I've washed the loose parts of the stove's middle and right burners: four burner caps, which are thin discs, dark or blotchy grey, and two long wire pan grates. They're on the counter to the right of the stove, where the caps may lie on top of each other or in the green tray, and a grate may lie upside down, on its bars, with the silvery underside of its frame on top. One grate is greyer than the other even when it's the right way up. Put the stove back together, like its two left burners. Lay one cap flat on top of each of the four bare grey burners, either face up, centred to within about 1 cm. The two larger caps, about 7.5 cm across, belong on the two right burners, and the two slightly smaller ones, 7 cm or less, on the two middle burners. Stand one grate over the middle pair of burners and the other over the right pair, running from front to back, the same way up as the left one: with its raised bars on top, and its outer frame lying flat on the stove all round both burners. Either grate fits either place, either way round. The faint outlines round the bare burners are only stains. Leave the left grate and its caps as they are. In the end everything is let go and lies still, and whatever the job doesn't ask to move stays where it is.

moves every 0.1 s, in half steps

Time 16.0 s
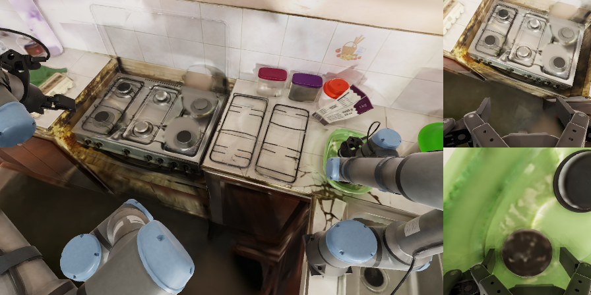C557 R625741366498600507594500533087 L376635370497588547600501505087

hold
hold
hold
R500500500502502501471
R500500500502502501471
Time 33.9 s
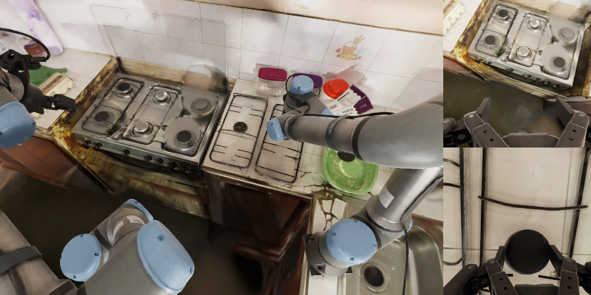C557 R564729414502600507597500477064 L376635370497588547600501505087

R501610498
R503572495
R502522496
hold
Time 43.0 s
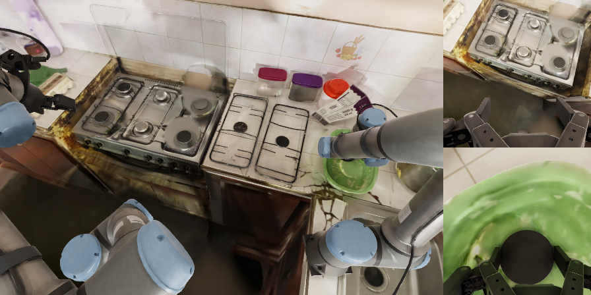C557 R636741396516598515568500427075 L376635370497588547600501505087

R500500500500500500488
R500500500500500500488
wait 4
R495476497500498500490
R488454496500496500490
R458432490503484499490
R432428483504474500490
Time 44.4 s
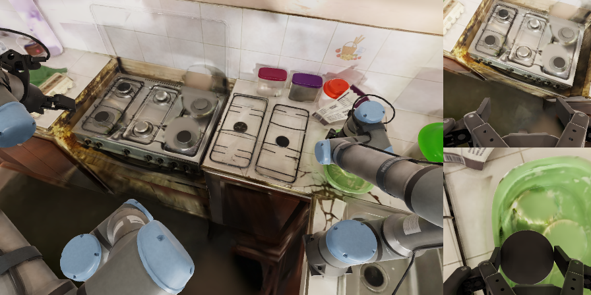C557 R616719389511597521586502448075 L376635370497588547600501505087

R408426473504464500490
R408428473505466498490
R442456482503478499490
R477482493501492498490
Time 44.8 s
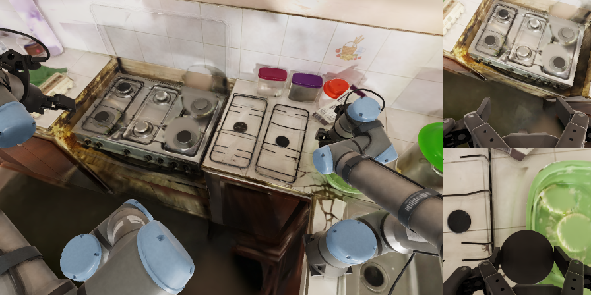C557 R602708386507596525594502465075 L376635370497588547600501505087

hold
hold
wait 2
R497496505
R490490520500496500490
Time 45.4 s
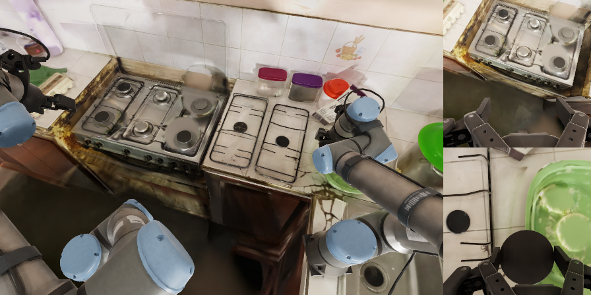C557 R602708386508596525593502465075 L376635370497588547600501505087

R477482540500494500490
R464476562500490500490
R450470584502488501490
R437466605502484501490
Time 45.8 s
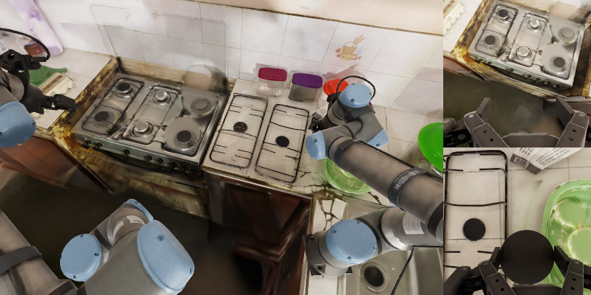C557 R595703398506596526596502471075 L376635370497588547600501505087

R424466623502482501490
R410468636500480500490
R396474647501480498490
R382482655503478499490
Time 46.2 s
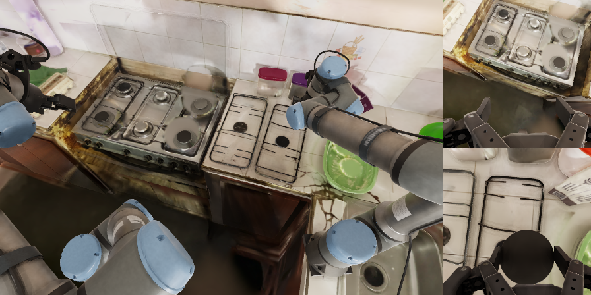C557 R578698424502596528598502483075 L376635370497588547600501505087

R371492661503476499490
R360504664502474501490
R348518665503472499490
R340536659503472499490
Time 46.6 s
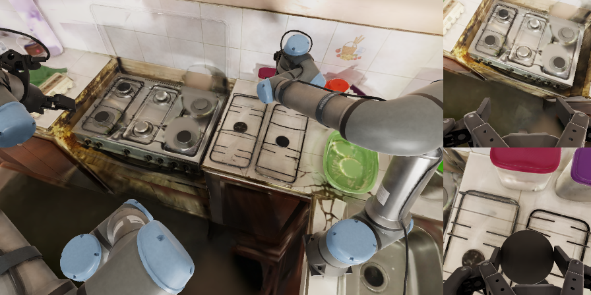C557 R552699454498596529600503499075 L376635370497588547600501505087

R333550650503472499490
R329564641500472500490
R328576630503472499490
R329590615503472499490
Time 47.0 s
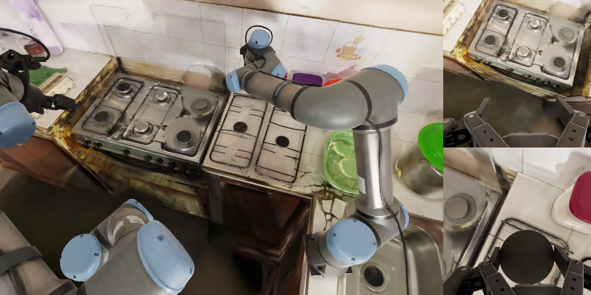C557 R520710480493595530599502517075 L376635370497588547600501505087

R333600599503474499490
R336608582503474499490
R347612566503474499490
R357614550503476499490
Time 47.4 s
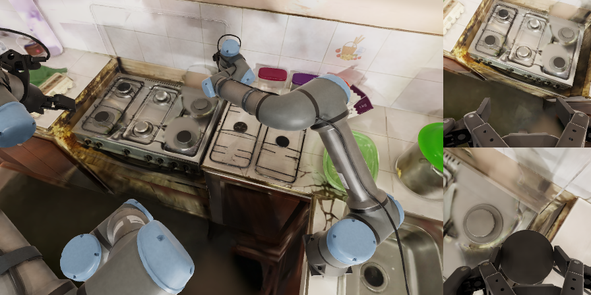C557 R491729495488594531594501533075 L376635370497588547600501505087

R371612537503478499490
R383608523503480499490
R399602513503480499490
R411592506502482501490
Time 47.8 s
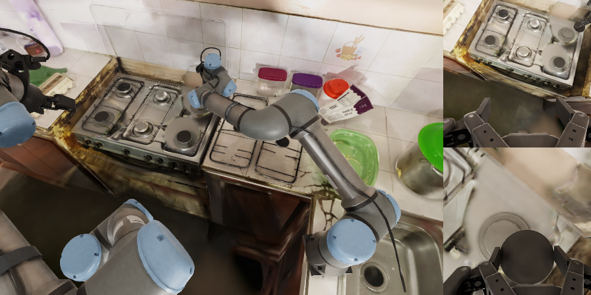C557 R470748500484594531589500545075 L376635370497588547600501505087

R429580502500486500490
R443564498500490500490
R459550497501492498490
R477530497
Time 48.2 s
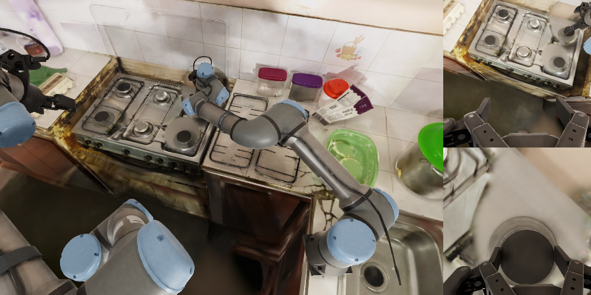C557 R460759500482594530586500551075 L376635370497588547600501505087

R489514499
R498504499
hold
hold
hold
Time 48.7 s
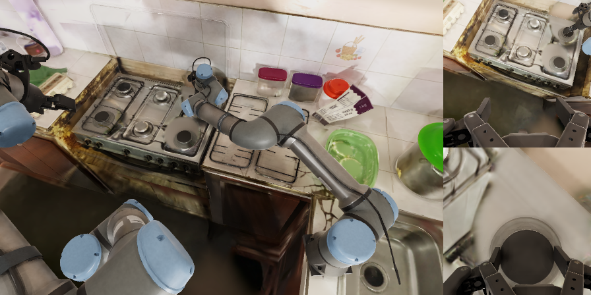C557 R459760500482594530586500551075 L376635370497588547600501505087

R500502500500500500514
R500502500500500500513
R500502500500500500513
hold
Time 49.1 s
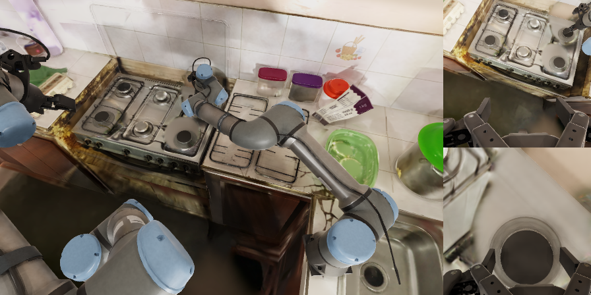C557 R459760500482594530586500551087 L376635370497588547600501505087

R501478498
R504454497
R527432482500510500500
R548426473500520500500
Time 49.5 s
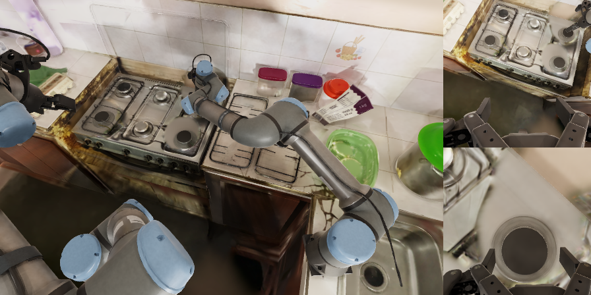C557 R462753498483594530587500548087 L376635370497588547600501505087

R570422460500528500500
R577420459502530501500
R584422455502532501500
R581422456502532501500
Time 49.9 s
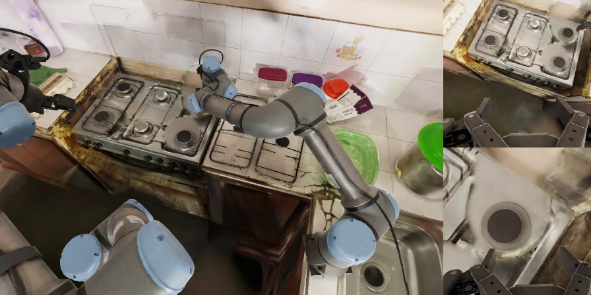C557 R476740490490594533595500531087 L376635370497588547600501505087

R552450473500520500500
R522474489500508500500
R502496501
hold
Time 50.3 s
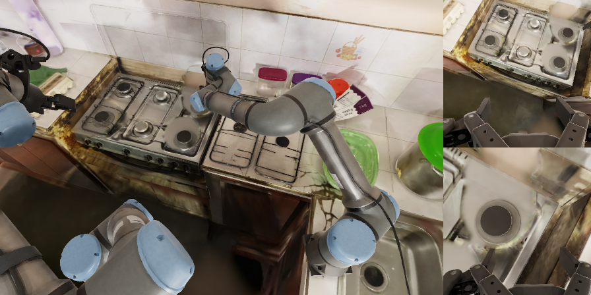C557 R481735487492594534597500525087 L376635370497588547600501505087

hold
R511490501500502500500
R540468505500506500500
R586436508499514502500
R634402510499522502500
R676378503500528500500
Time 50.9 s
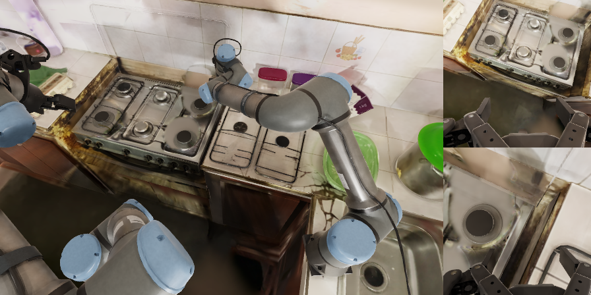C557 R498723488494594534599500516087 L376635370497588547600501505087

R713358488500532500500
R745348466500536500500
R767344439500540500500
R675398453500526500500
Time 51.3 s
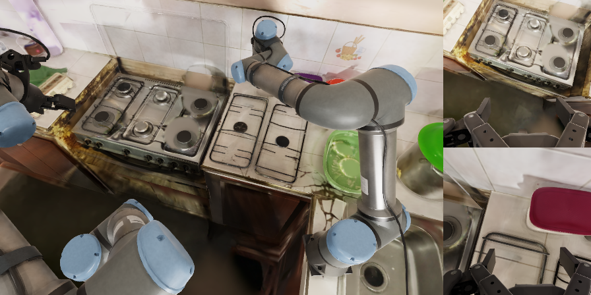C557 R541697482502594534600500493087 L376635370497588547600501505087

R681402431500528500500
R710398401500534500500
R685410411500530500500
R673420395502530501500
